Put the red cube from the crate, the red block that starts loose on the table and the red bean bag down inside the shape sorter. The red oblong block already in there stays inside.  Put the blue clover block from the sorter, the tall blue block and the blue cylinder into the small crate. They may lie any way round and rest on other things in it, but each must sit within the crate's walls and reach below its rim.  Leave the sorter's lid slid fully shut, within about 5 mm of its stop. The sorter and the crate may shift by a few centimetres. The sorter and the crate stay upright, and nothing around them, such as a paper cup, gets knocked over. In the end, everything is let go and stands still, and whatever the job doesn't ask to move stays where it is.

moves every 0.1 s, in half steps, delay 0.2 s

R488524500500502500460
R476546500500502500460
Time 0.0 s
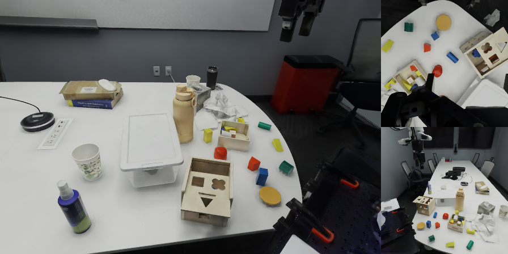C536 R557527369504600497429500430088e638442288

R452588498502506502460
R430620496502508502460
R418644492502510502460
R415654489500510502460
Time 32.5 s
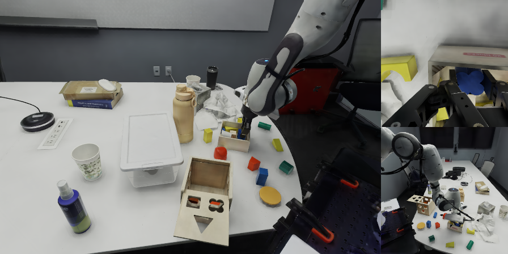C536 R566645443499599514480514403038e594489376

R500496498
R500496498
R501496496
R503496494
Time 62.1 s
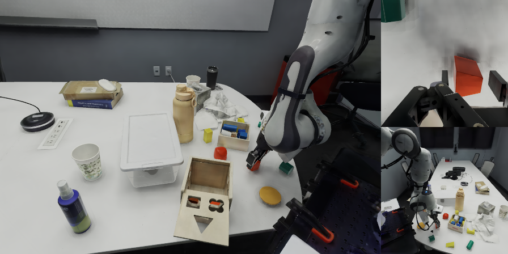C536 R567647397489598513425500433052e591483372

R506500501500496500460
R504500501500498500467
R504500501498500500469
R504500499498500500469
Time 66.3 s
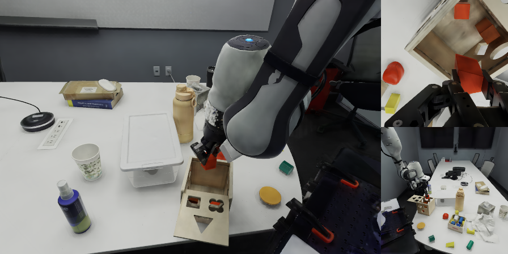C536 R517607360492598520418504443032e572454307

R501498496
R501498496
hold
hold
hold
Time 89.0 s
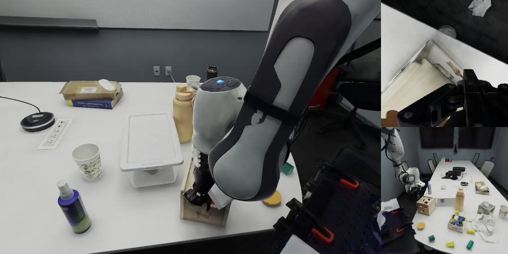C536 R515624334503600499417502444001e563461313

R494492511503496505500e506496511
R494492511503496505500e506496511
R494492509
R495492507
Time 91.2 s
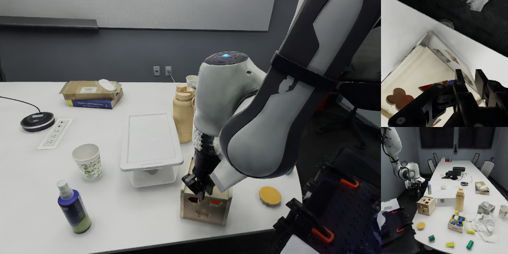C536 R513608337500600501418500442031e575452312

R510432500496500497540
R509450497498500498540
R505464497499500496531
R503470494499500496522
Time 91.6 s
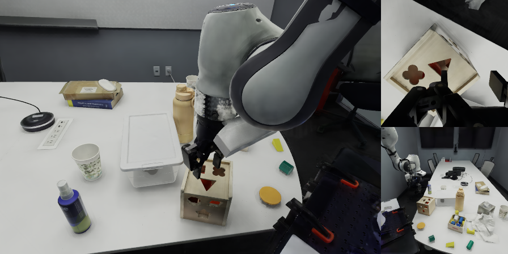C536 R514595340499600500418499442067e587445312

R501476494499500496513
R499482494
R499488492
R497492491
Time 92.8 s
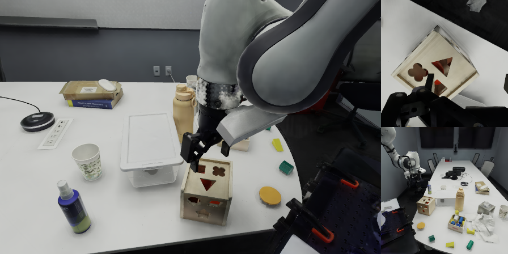C536 R515591339501600500418501442089e592443312

hold
hold
hold
hold
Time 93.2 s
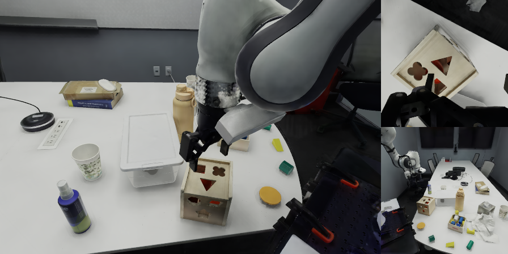C536 R514590339501600500418501443089e592443312

hold
hold
hold
hold
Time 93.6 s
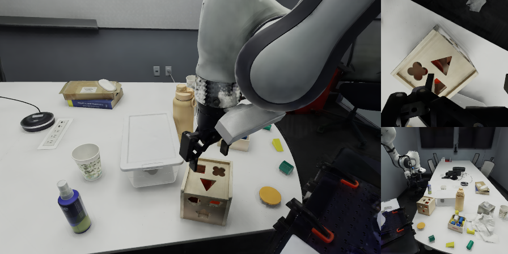C536 R514590339501600500418501443089e592443312

hold
hold
hold
hold
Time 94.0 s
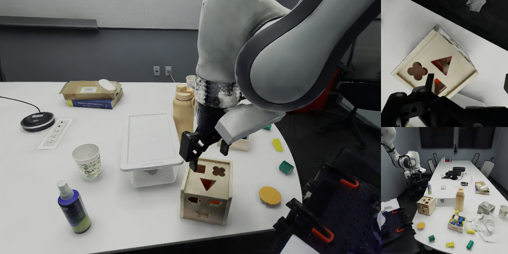C536 R514590339501600500418501442089e592443312

hold
hold
hold
hold
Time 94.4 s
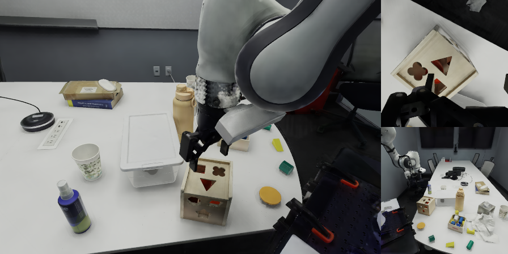C536 R514590339501600500418501442089e592443312

done
